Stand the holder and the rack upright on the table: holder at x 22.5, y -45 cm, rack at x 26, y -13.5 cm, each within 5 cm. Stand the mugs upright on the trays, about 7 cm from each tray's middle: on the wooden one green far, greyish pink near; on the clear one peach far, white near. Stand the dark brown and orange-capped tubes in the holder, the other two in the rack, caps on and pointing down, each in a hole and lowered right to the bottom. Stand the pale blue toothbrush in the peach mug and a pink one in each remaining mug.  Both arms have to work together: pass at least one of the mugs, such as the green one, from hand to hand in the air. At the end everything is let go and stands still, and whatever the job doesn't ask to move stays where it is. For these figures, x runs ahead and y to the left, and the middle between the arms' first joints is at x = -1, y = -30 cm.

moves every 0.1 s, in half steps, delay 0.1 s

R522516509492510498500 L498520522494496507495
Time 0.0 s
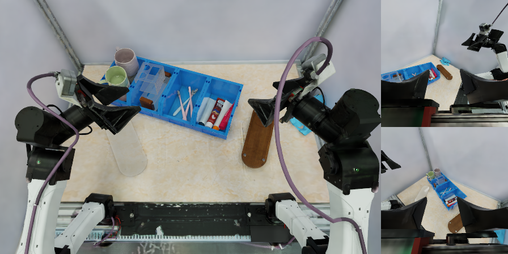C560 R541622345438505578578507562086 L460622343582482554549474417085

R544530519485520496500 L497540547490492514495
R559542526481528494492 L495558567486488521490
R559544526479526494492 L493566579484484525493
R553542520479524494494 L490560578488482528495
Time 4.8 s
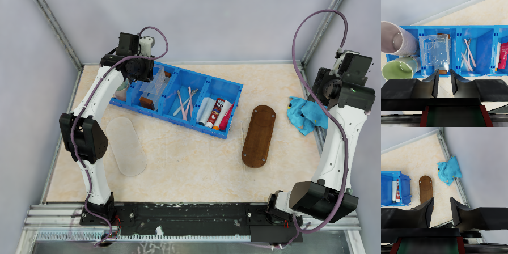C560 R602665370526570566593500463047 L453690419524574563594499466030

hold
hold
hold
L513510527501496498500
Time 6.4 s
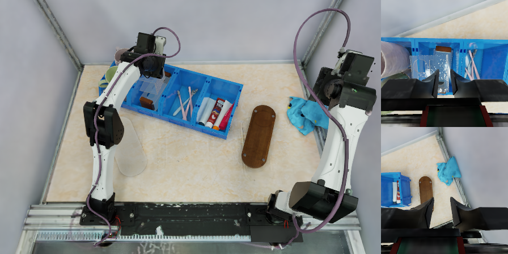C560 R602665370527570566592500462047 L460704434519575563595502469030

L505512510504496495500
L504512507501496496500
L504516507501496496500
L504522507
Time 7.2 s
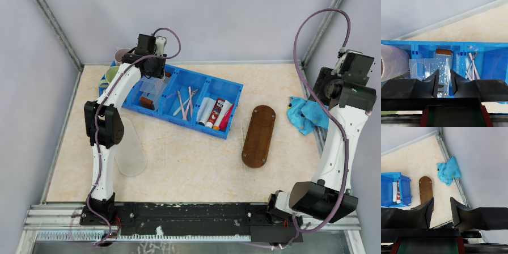C560 R602665370527570566592500462047 L461705436520573566595502469030

L501522498497496497500
L501522498497496497500
L501516498
L501506502499496498469
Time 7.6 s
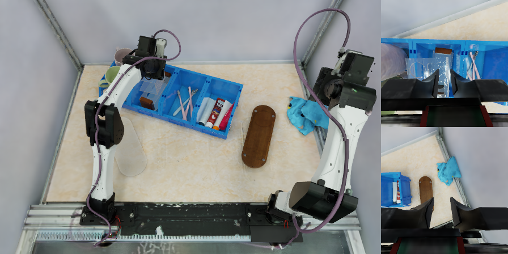C560 R602665370527570566592500462047 L461708436520574565595501470030

L501502502501498498469
L501500502500498500480
L498500501500500500489
L498500501500500500489
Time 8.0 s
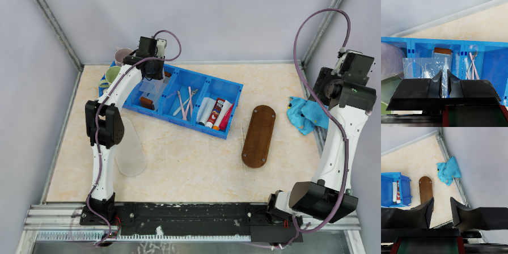C560 R602665370527570566592500462047 L462708436520574565596500471011

L498500501500500500489
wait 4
L502478499
L506456495
L500430479
L493406460
L486392427
L482372399
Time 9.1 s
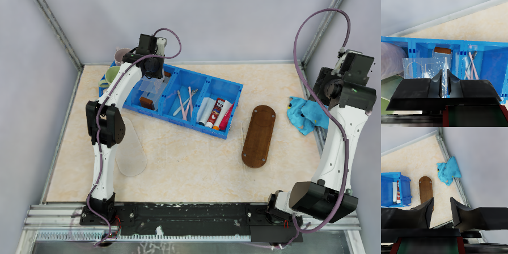C560 R602665370527570566592500462047 L461707435519576562596500471011

L486370413509500498490
L501376413513498498490
L516406417514496496490
L522444402506496500490
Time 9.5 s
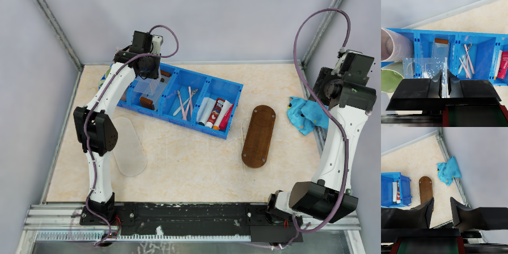C560 R602665370527570566592500462047 L460694423519576563596500472011

L531452401507494498490
L533438410512492495490
L530430413516490494490
L515430440516490494490
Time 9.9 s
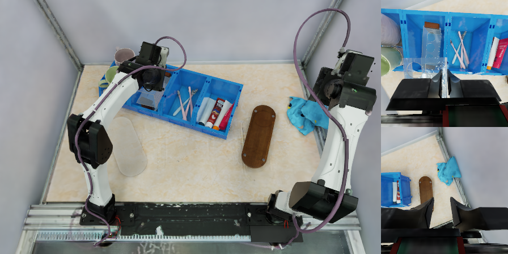C560 R602665370527570566592500462047 L466695408517579559596501472011

L515436440516490494490
L515442436514490496490
L518452416511490497490
L513452433509492496490
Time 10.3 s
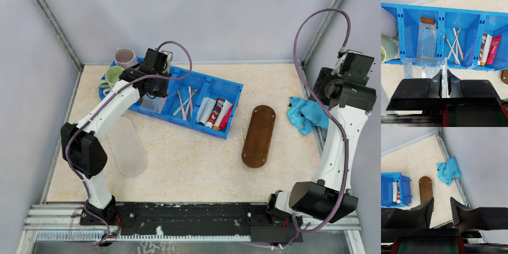C560 R602665370527570566592500462047 L470691398515577562597501474011

L514448429510492495490
L509452428509488496490
L509460411506488500490
L503462426506490500490
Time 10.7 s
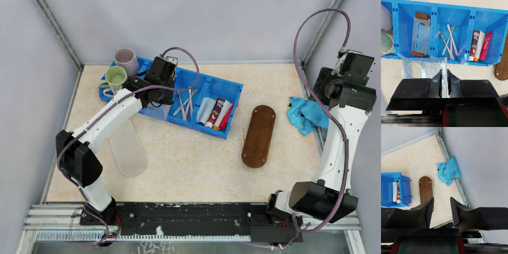C560 R602665370527570566592500462047 L475688389515575564597501476011

L509466426505490497490
L509476428504486499490
L512482424504486501490
L529492423504488501490
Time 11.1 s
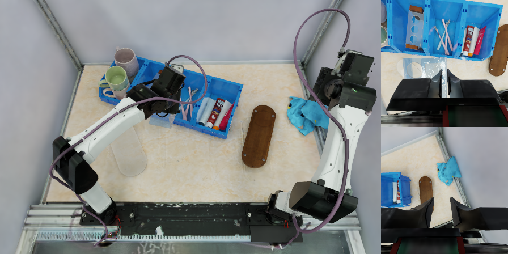C560 R602665370527570566592500462047 L481687378515575565597501477011

L535498429504488499490
L529500442506484500490
L534512456506484502490
L539528466503484503490
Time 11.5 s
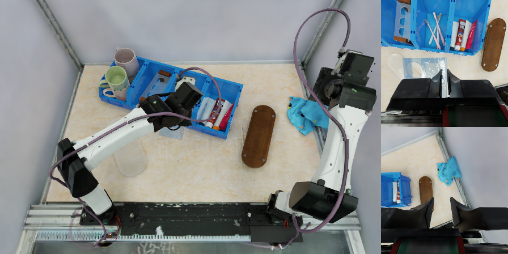C560 R602665370527570566592500462047 L491688368515574566598499478011

L547542474503484505490
L530528484503486505490
L536516485506488502490
L543502490509486498490
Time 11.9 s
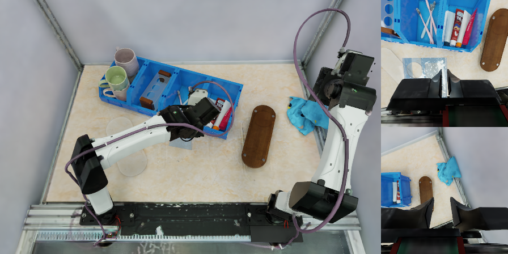C560 R602665370527570566592500462047 L499697362511576564598502481011

L556506487509486496490
L543504488509490498490
L540512485506490502490
L541510487508488500490
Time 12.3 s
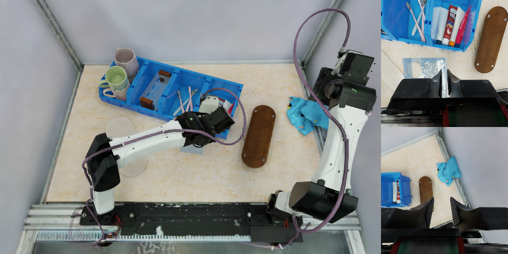C560 R602665370527570566592500462047 L509702359510575565599501483011

L556510485508488500490
L539508487508490502490
L538510484507492504490
L537510486507490504490
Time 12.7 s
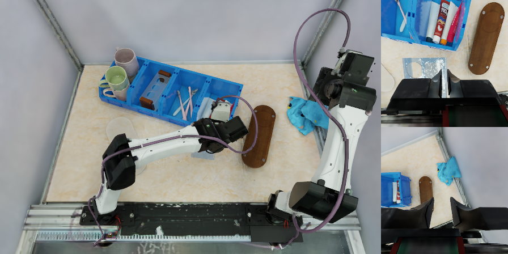C560 R602665370527570566592500462047 L519708356509575565599500486011

L546508486508490502490
L535506487508490502490
L523508484507492506490
L515500490507492506490
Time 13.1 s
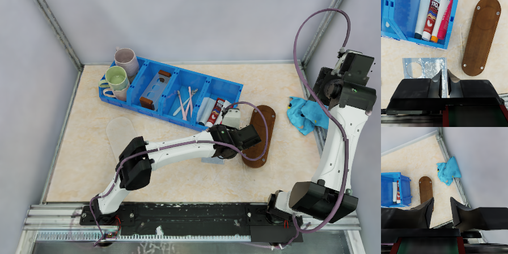C560 R602665370527570566592500462047 L528713353508575566599499488011

L516492496509492505490
L511492497509492505490
L504492495508494507490
L499488498507494506490
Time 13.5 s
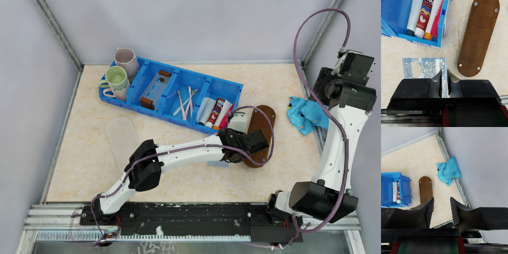C560 R602665370527570566592500462047 L534716352507575566599499490011

L496486499507494506490
L496484499507496506490
L496486499508496507490
L495488496508496509490
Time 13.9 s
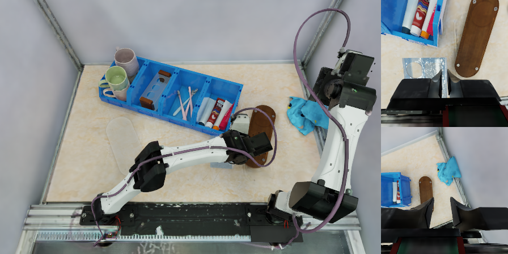C560 R602665370527570566592500462047 L536718351507575566600498491011

L492484498508496509490
L487480500508496509490
L480478503508496509490
L480476505508498507490
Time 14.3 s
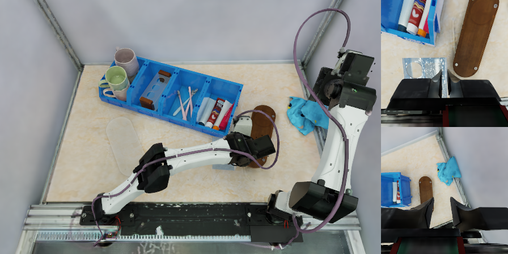C560 R602665370527570566592500462047 L538719350506575566600499492011

L480476505508498507490
L482476505507498506490
L482476505507498506490
L487478502505498504490
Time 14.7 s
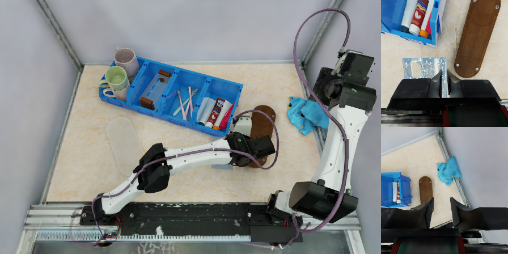C560 R602665370527570566592500462047 L537719350504574567600501492011

L493480502
L500482500
L502484501
L504484501
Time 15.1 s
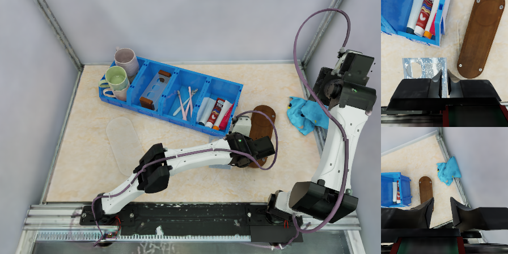C560 R602665370527570566592500462047 L535718351502573569600504493011

L504486501
L502488501
L502490501
L500492500
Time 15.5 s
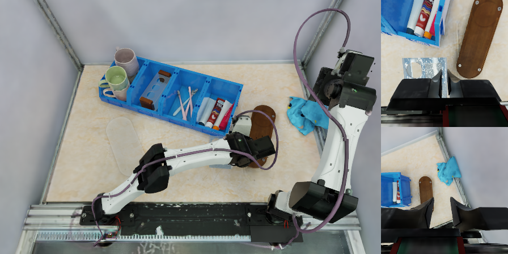C560 R602665370527570566592500462047 L535718351502573569600504493011

L500494500
hold
hold
L500506500
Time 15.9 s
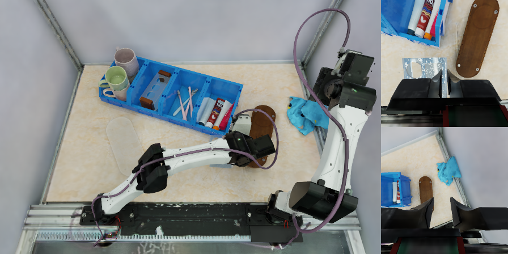C560 R602665370527570566592500462047 L536716351503572569600502493011

L500508500
L500508500
L500508500
L500508500
L500508500
L500508500
L498506499
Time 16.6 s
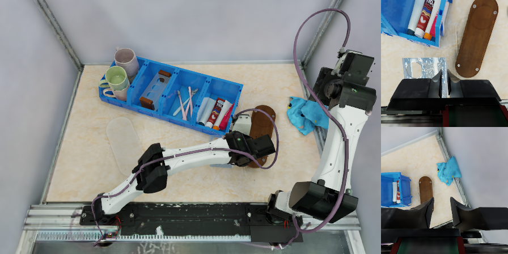C560 R602665370527570566592500462047 L536716351503572569600502493011

L500506500
L500506500
L500504500
hold
L502518501
L504532501498502501490
L504534501
L506534502
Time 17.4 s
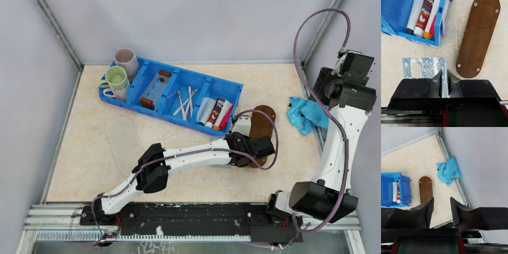C560 R602665370527570566592500462047 L536718351503572569600502493011

L508532500
L509528498
L505530497
L505528497
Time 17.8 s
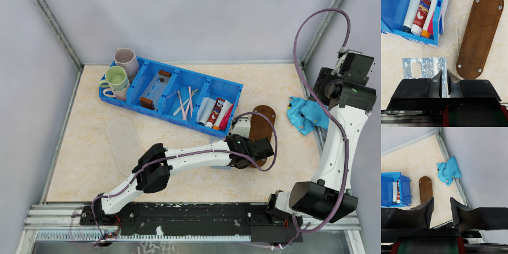C560 R602665370527570566592500462047 L536721351504572569600502493011

L502534499
L503534497
L503534497
L502532499
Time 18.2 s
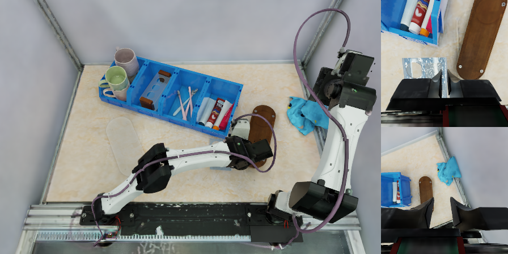C560 R602665370527570566592500462047 L536723351504572569600502493011

L502528499
L502522499
L502516499
L502516499
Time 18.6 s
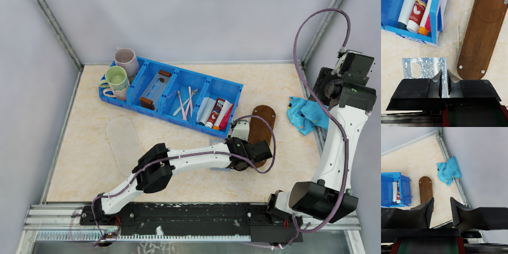C560 R602665370527570566592500462047 L536725351504572569600501493011

L501516498497504503490
L499516498496504505490
L499514498498504506490
L499510498
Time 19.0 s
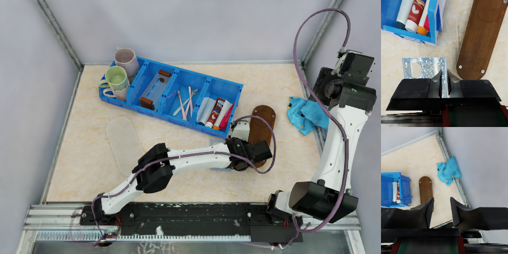C560 R602665370527570566592500462047 L537726351505572569600501492011

L498510499
L500510500
L500510500
L500508500
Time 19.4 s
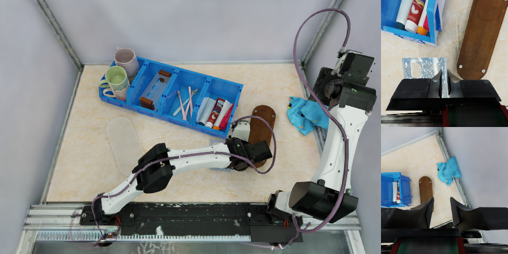C560 R602665370527570566592500462047 L536726351504572569600502491011

L500504500
hold
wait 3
L500502500500500500520
L500502500500500500520
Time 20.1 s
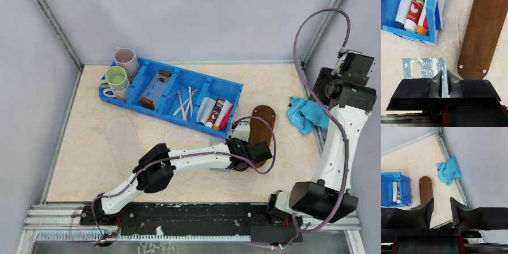C560 R602665370527570566592500462047 L536727351504573569600503491011

L500502500500500500518
hold
L500496500
L500494500
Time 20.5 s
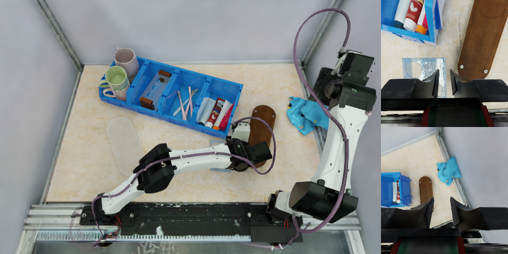C560 R602665370527570566592500462047 L536728351504573569600503491029

L500494500
L500472500
L500448500
L502424501
L500408500
L492418498
L485436496498500508500
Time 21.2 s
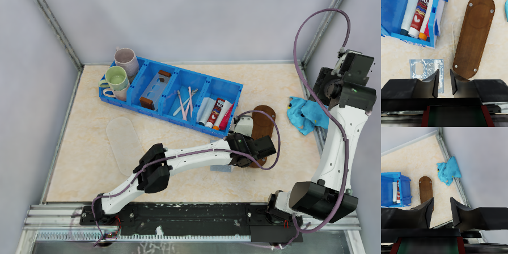C560 R602665370527570566592500462047 L539716351507572570600499491029

L457462512495502511500
L435482531494504513500
L422496538492506512500
L422470552495506503500
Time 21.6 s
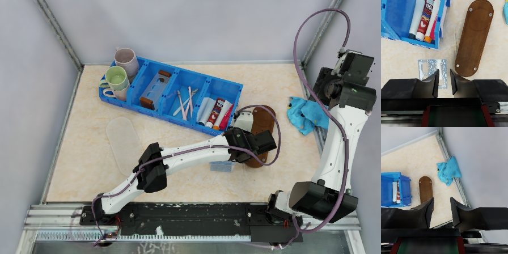C560 R602665370527570566592500462047 L534714353503573568599506490029

L439440559499508489500
L443434558500510485500
L463446541500510485500
L460458543500510487500
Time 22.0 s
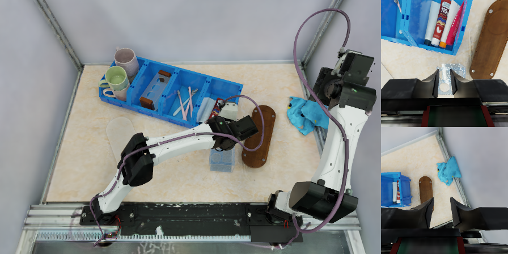C560 R602665370527570566592500462047 L521711362501575566599508489029

L458466544499510489500
L442468548496512491500
L456462543499508489500
L455456545500510487500
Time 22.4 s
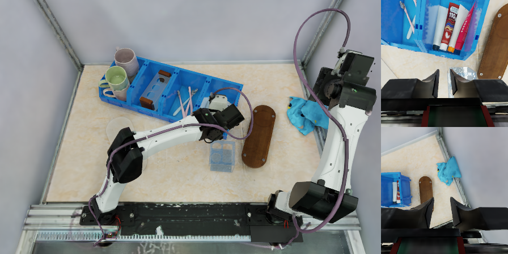C560 R602665370527570566592500462047 L512711368503577563599508486029

L458456544501512488500
L445464546498514491500
L455464539500510492500
L454462543501510490500
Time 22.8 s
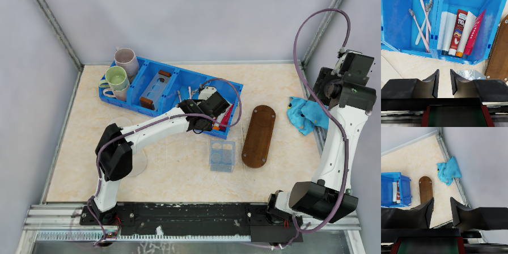C560 R602665370527570566592500462047 L504709376505578562598507484029

L455462541501512490500
L443464546498514491500
L455464541501510490500
L452462542501512490500
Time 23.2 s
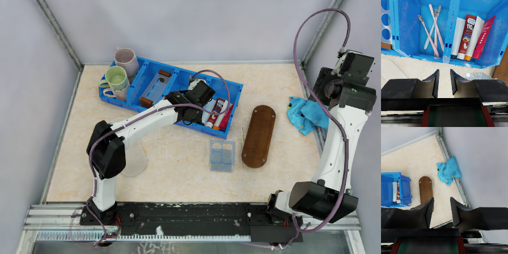C560 R602665370527570566592500462047 L495707383506580560598506481029

L455464539501514490500
L445464546500514492500
L456464537503512490500
L453462540503512490505
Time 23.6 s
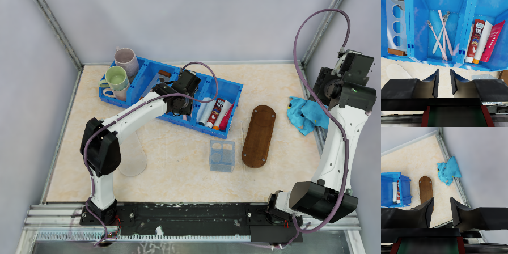C560 R602665370527570566592500462047 L486706390508581557598506479029

L457458540503514490505
L449456547503514490500
L459454542505512489500
L457450546505512489500
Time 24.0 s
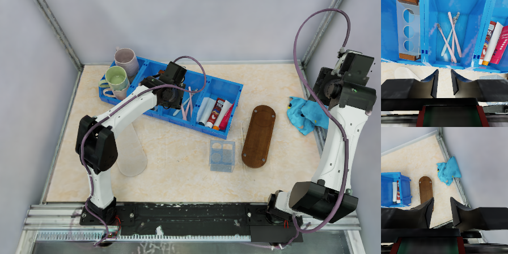C560 R602665370527570566592500462047 L476706397509583555597505476033

L460454545505514491500
L452454551503516490500
L460466543502512492500
L457482541497512495500
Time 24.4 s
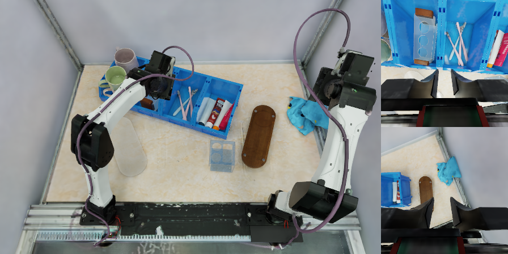C560 R602665370527570566592500462047 L467700404513581557596503474033

L457498540494516498500
L454500545492516498500
L458498536495512496500
L464502529495512494500
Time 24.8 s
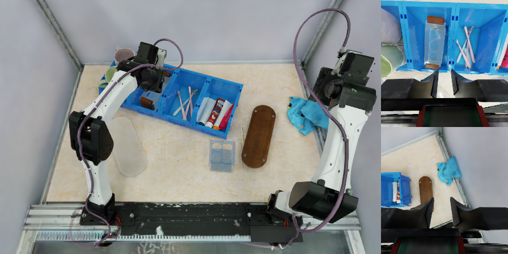C560 R602665370527570566592500462047 L459700412514582555596503471033

L479506521497512495500
L487510521498514493500
L487510523500510494500
L487506521500508494500
